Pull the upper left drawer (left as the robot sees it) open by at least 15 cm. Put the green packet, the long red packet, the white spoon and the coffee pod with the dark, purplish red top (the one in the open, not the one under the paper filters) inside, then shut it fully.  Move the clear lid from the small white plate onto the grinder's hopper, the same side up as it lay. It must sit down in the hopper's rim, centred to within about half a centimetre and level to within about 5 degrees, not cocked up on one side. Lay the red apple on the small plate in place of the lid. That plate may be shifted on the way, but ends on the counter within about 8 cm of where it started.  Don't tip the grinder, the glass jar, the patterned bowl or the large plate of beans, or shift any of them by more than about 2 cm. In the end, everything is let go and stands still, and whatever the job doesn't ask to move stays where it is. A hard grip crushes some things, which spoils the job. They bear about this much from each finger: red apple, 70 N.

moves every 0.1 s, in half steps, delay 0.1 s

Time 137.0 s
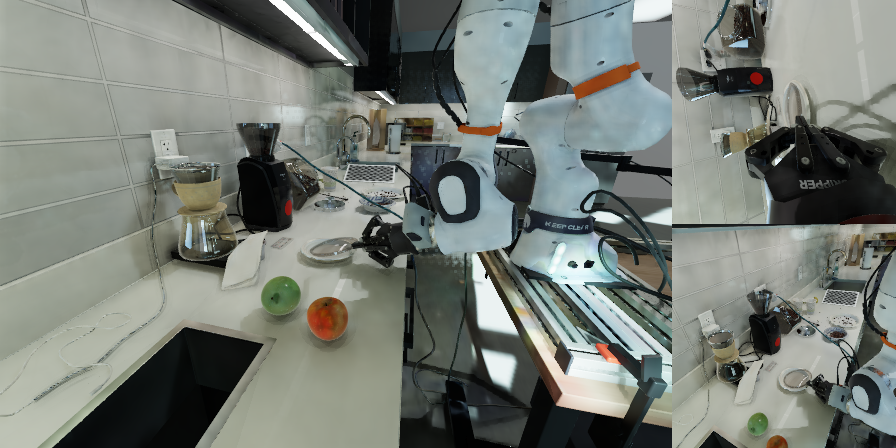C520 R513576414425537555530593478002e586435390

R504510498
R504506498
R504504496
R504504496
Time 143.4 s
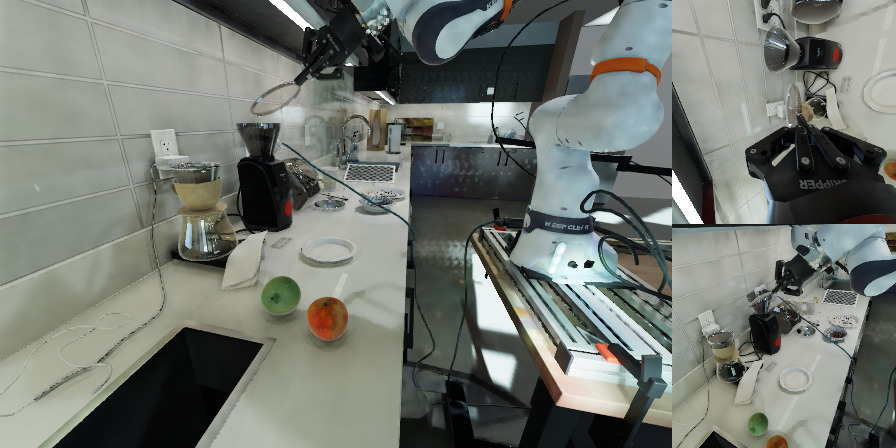C520 R476481429423560521557580480002e635420409

R384490617504496524498e367508512
R398492634508502525498e373514522
R411492643511506527498e382518527
R427494645513508527498e391522532
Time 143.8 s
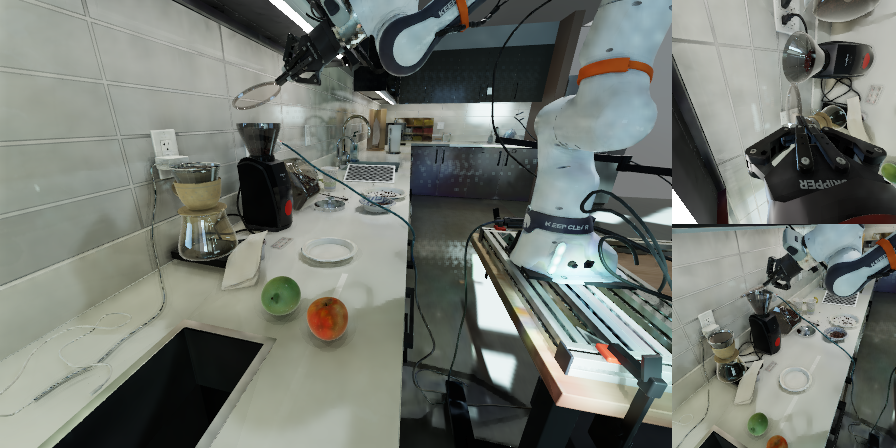C520 R463479447417551522548586482002e620421410

R441498644512512525498e403524533
R456502635514514521498e415524532
R467502616514514517498e428524529
R474502591511510515498e442520527
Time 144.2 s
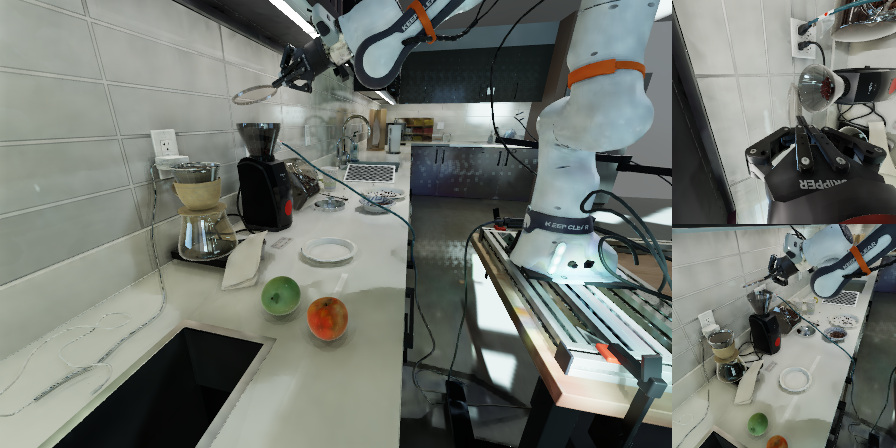C520 R458479467414541530538591485002e609423414

R480500566509508511498e458516524
R484498546505504510498e470512519
R486498527503504508498
R488496517503502506498
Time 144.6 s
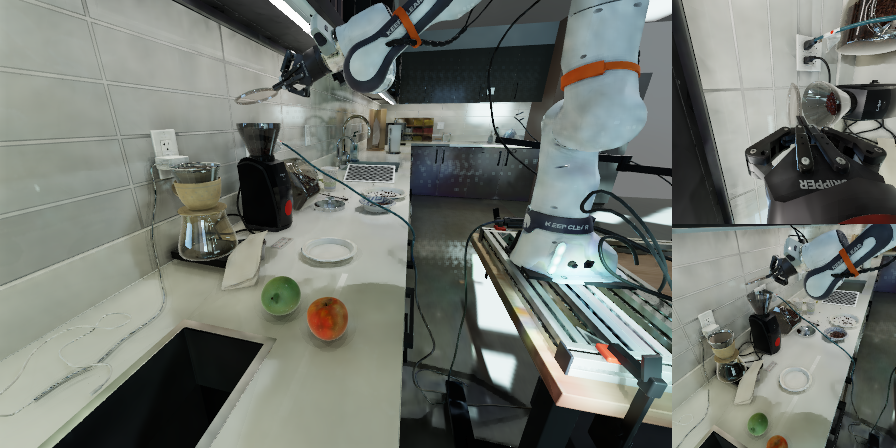C520 R457480474414538534536592486002e605425416

R489498515
R489498511
R489500511
R491502511
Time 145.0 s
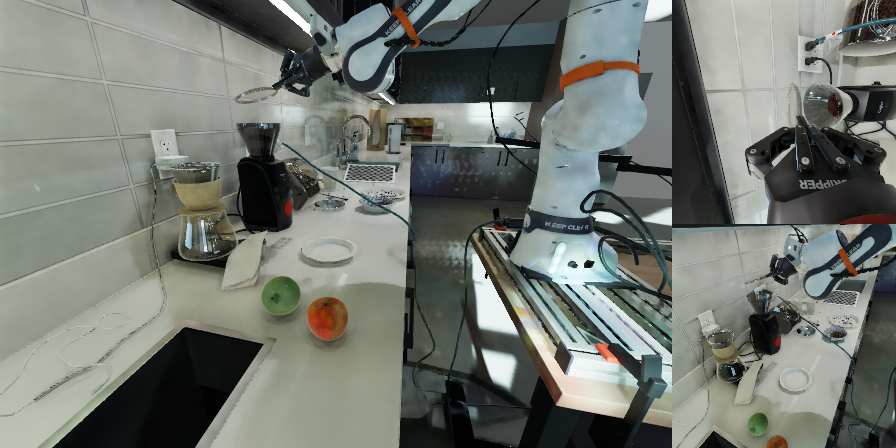C520 R457479474414537534535593487002e604425416

R493502509
R495502507
R498498504
R500498502
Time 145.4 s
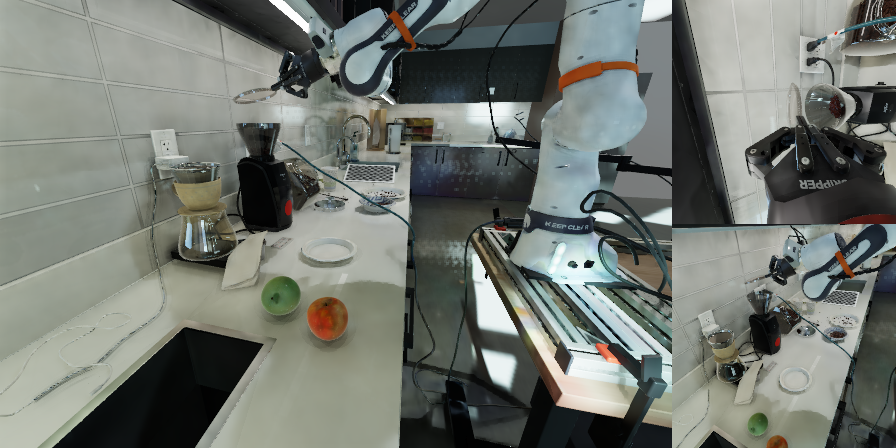C520 R456480475413536535534593487002e603425417

R502496500
hold
hold
R504500500
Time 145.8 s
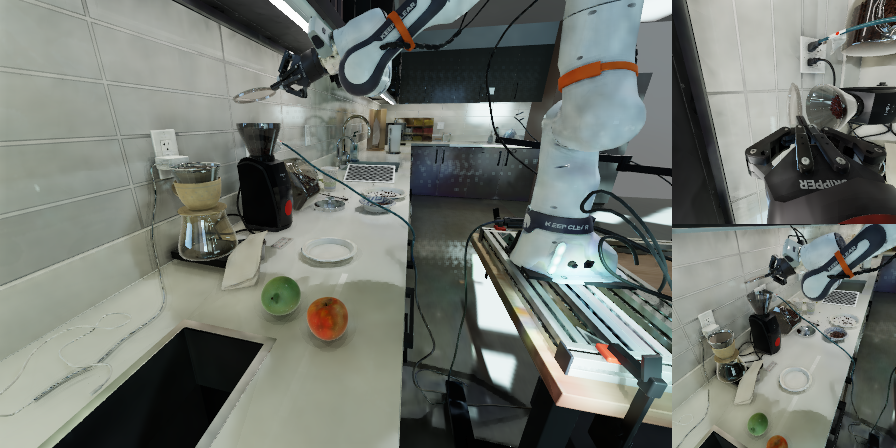C520 R456479476413535535533593487002e603426417

R504500500
R504500500
R504500498
R504500498
R504500498
R504500498
R504500498
R504500498
R504500498
R504500498
R504500498
R504502498
R504502498
R504504498
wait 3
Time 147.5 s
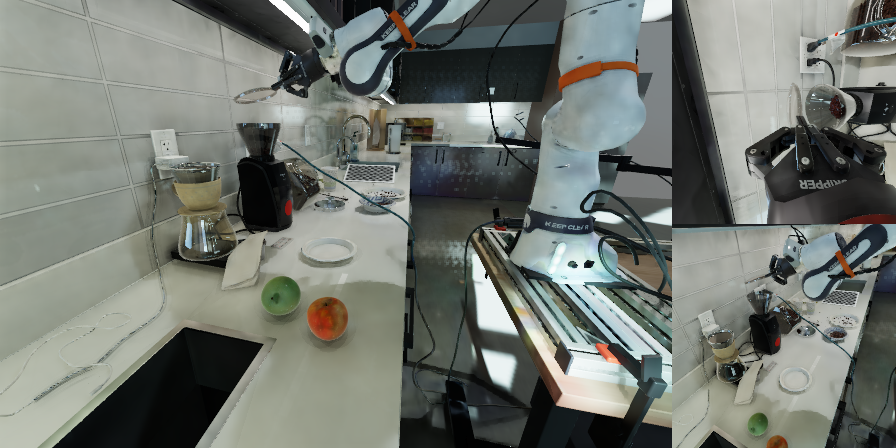C520 R456480475413536535533593487002e603425417

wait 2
R494514501498500496499
R492526501495500492499
R490528501495500492499
R488528503495500492499
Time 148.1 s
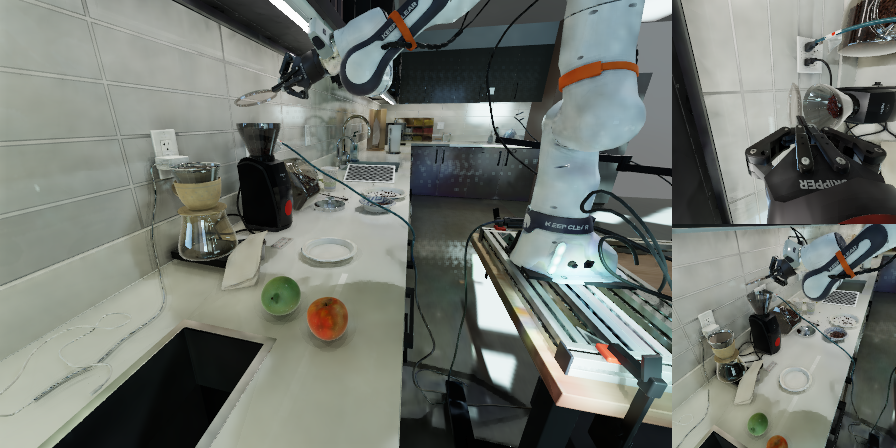C520 R456482475414539534536592486002e603425417

R486528505497500494499
R484528505497500494499
R483528508497500494499
R483526508497500494499
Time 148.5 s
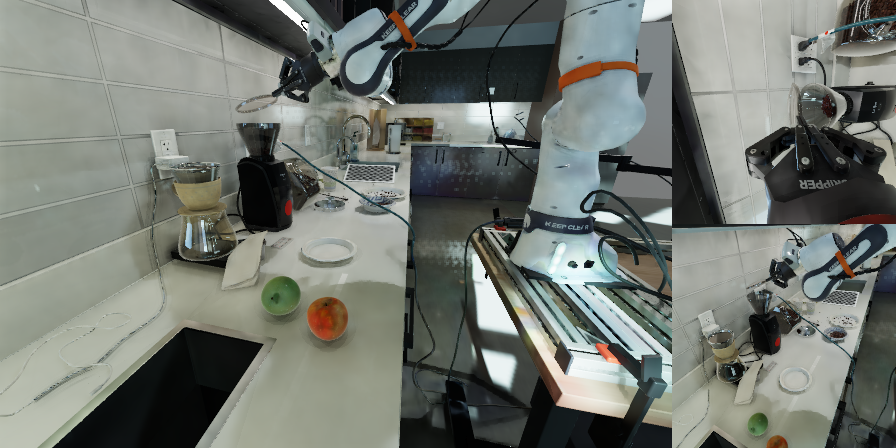C520 R456485475416543534540590485002e603425417

R481524508
R481522508
R481516508
R481512508
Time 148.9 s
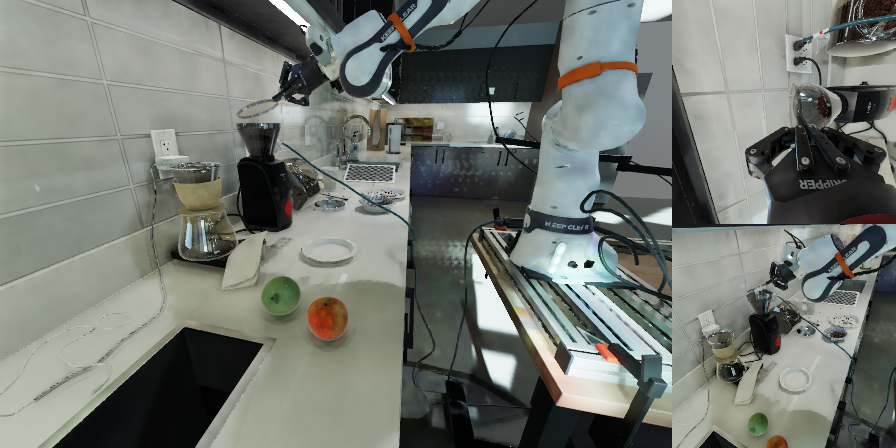C520 R456488475417544533541590484002e602426417

R481508508
R481504508
R483502508
R484500505
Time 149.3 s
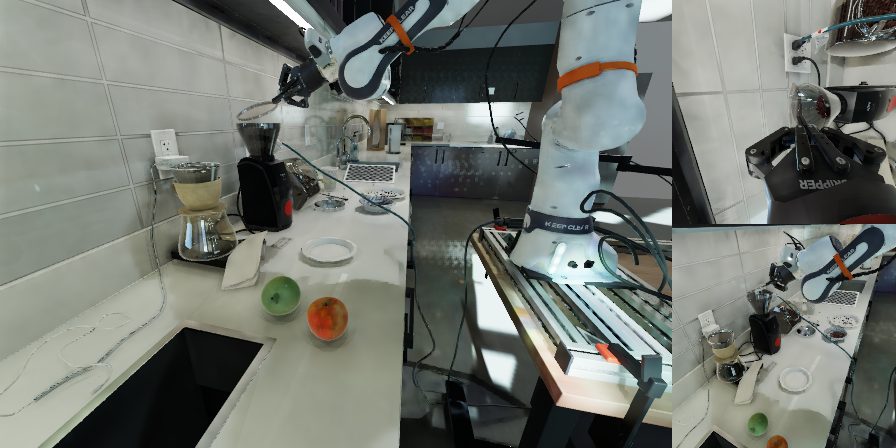C520 R455489475417545533542590484002e601426417

R490500505
R496498504
hold
R502496502
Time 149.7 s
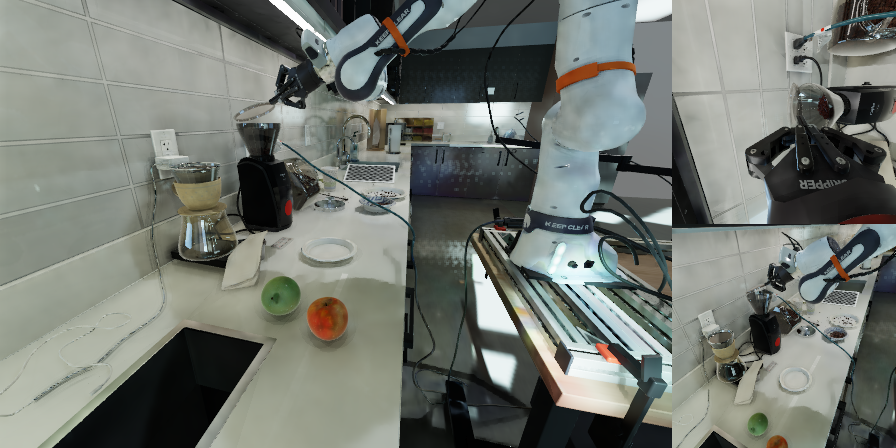C520 R454489476417544533542590485002e600427418

R504498500
R504498498
R504500498
R504500498
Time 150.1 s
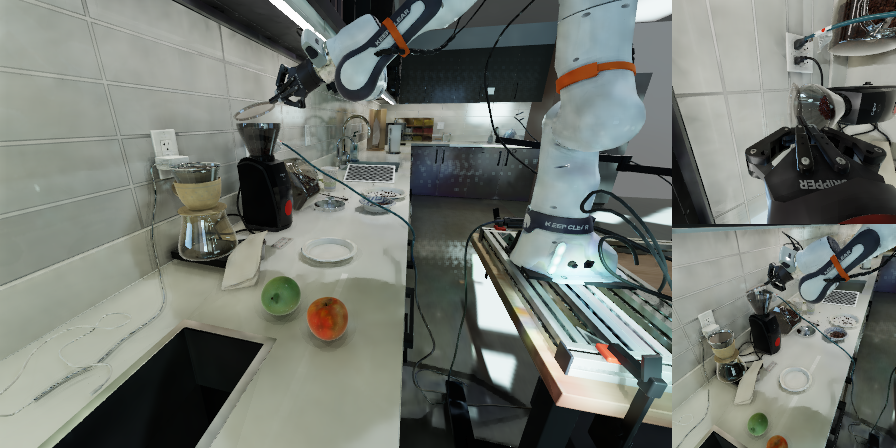C520 R454488476416544533541590484002e600427418

R504502498
R504502498
R504502498
R504502498
R504502498
R504502498
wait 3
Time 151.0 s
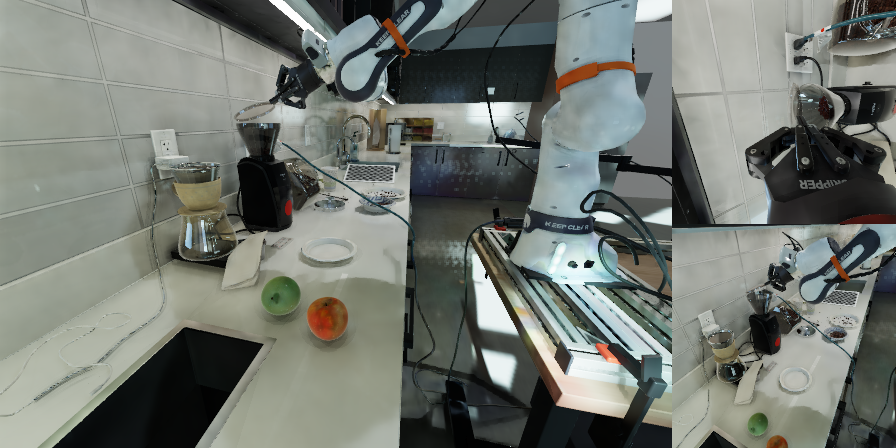C520 R454489475416544533541590484002e600427418

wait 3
R502498498
R502500498
hold
R502504498
R502506500
R502508500
R500510502
R500510502
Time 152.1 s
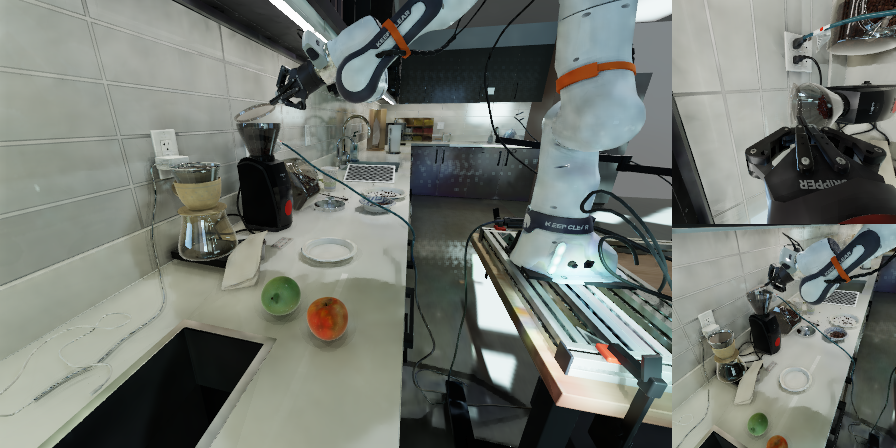C520 R454490475416544533541590484002e600427418

R500510502
R500510502
R500508502
R500506502
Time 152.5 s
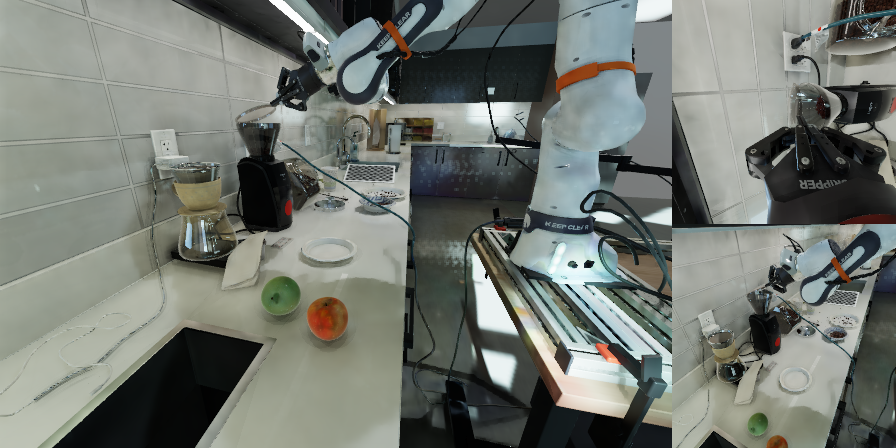C520 R455491475416544533541590484002e600427418

R500506502
R500506502
R500506502
R500506502
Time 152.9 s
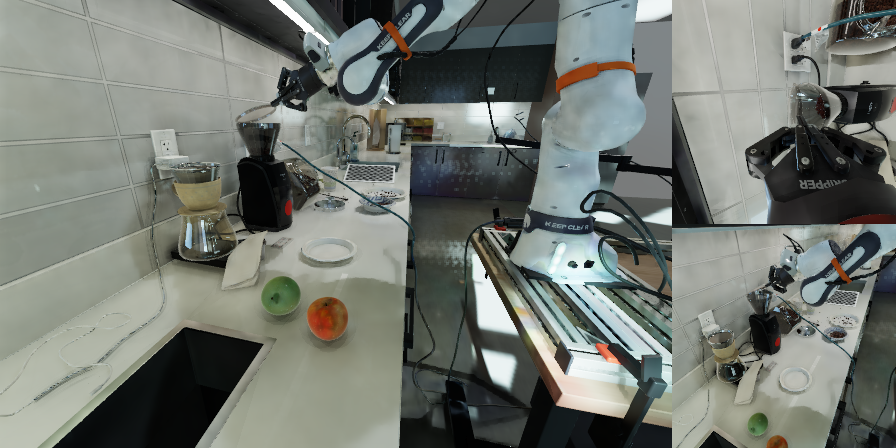C520 R455491475416544533541590484002e600427418

R500506502
R500506502
R500506502
R500506502
R500506502
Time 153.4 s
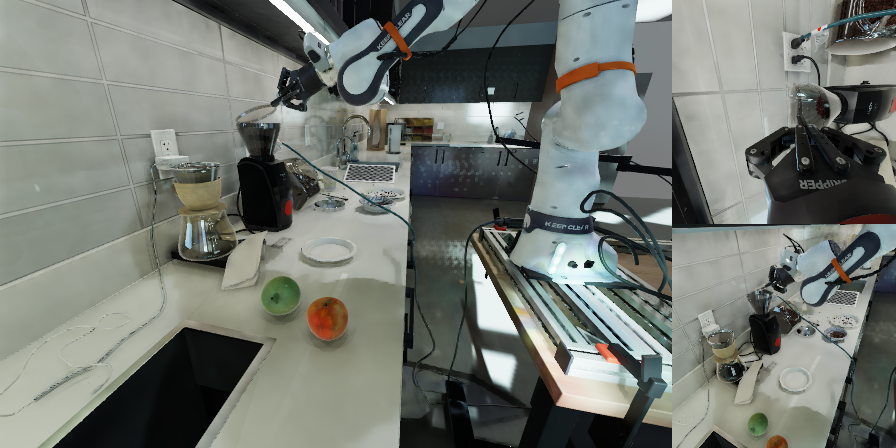C520 R455491475416543533540590484002e600427418

R500506502
R500506502
R498506502
R498504502
R498504502
R498504502
R498504502
R498504502
R498504502
hold
R498502500500500500524
R498502500500500502524
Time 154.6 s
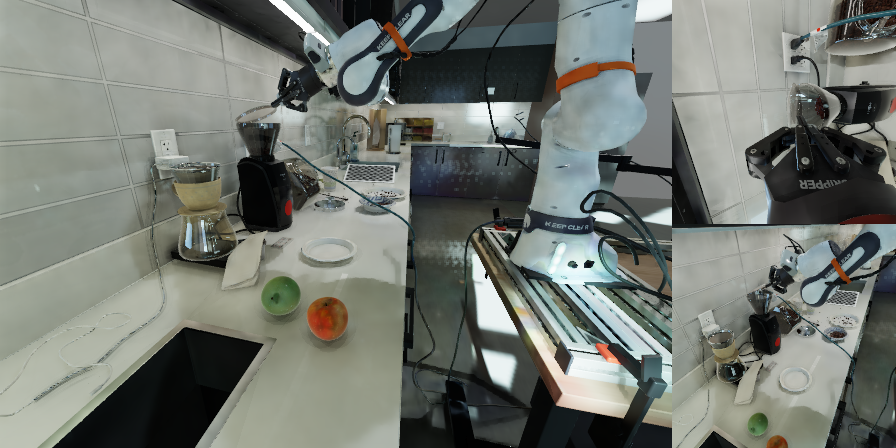C520 R455491475417544533541590484004e599427418

R498500500500500502522
R498490500500500502512
R498482500
R498480500
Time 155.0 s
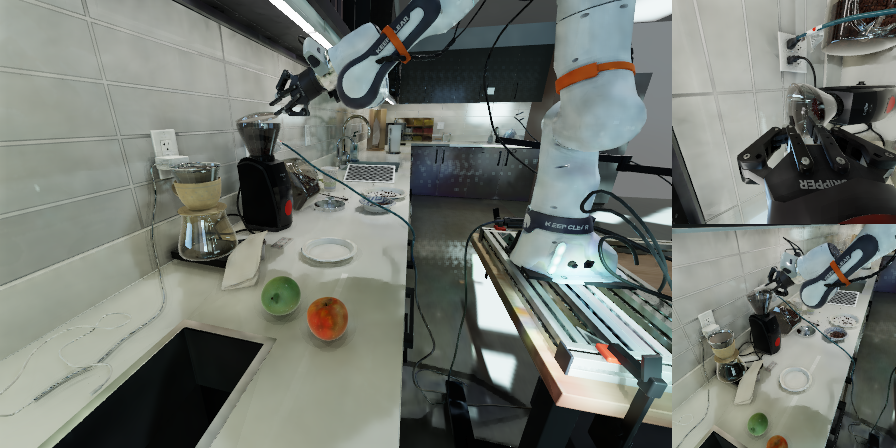C520 R455494475417545533542589484026e598427418

R498482500
R500486498
R500490498
R502494498
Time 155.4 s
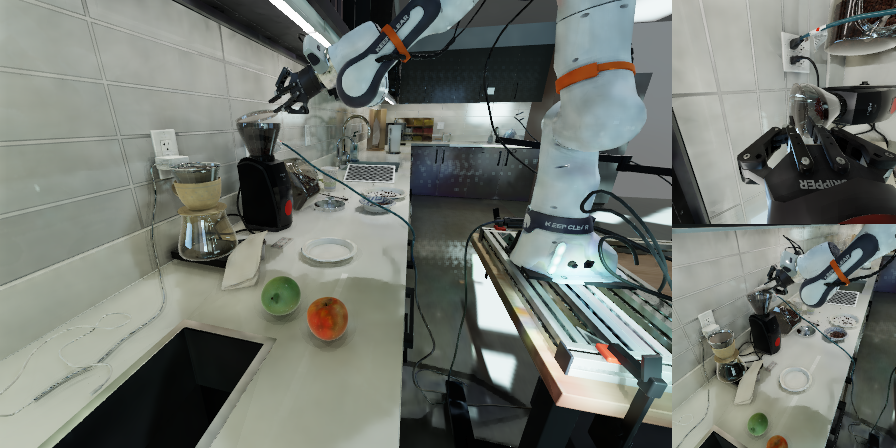C520 R455492475416543533540590484026e599427418

hold
hold
R504506498497500494500
R504510498495500488500
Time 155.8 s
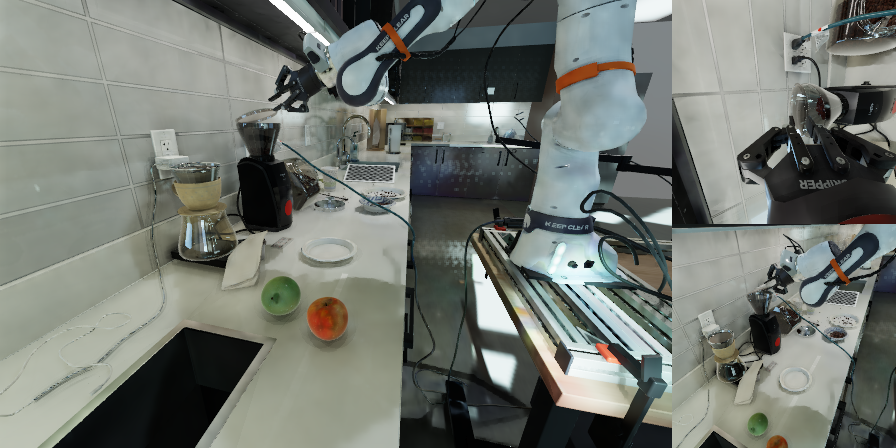C520 R455491475416543533540590484026e599427418

R504514498492500483500
R502512498492500479500
R502510498492500479500
R502510500492500479500
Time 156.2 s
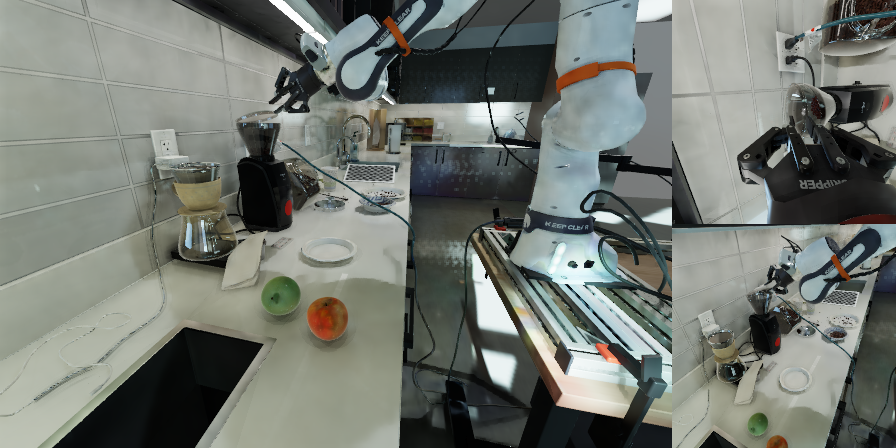C520 R455493475421552532549585481026e601426417

R500514500492500479500
R500516500492500479500
R500516502493500485500
R500514502495500490500
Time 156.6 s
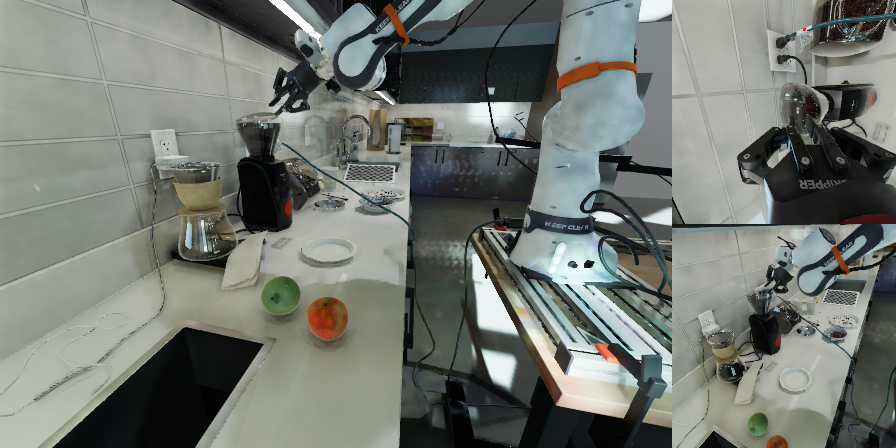C520 R455494475425560530555580478026e601426417

R502514502
R502516502
R504516502
R506518499
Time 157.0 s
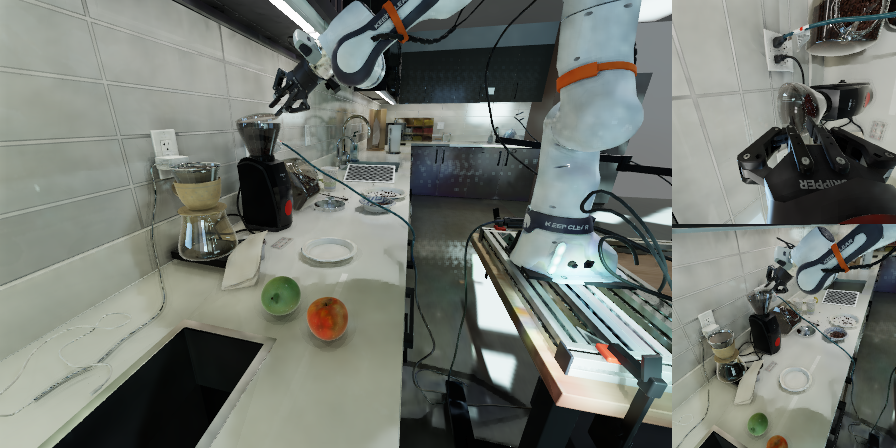C520 R455495475426561529556580477026e602426417

R510520499
R512520499
R516520497
R520518496
R531512491
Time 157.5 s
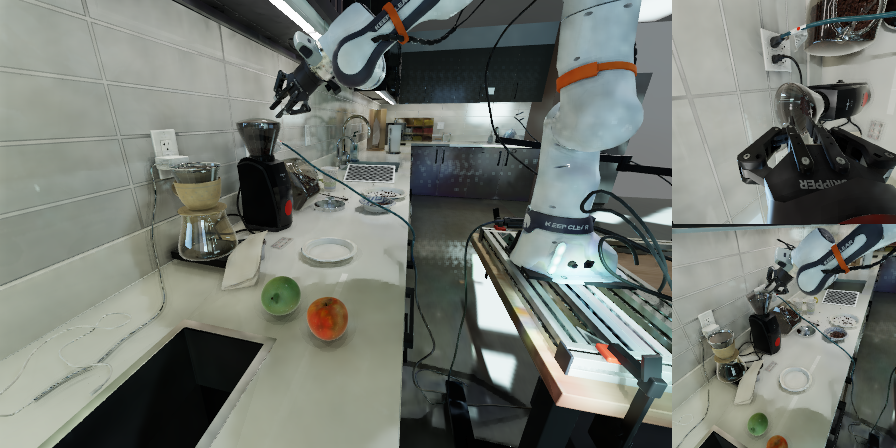C520 R456497474427561529557579477026e602426417

R539508488
R539504486
R539500486502498498540
R537498489502498498540
